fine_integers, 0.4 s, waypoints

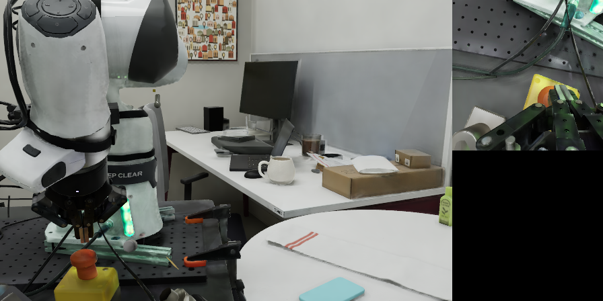R -33 -223 240, -9 48 -87, 98 19 0, 0. Camera 118 -830 486, 9 98 -20, 100 -10 0
-3275,-22289,23989,-17255,-20858,-4519,29

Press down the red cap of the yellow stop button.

-3618,-22278,22059,-17241,-20721,-4572,0
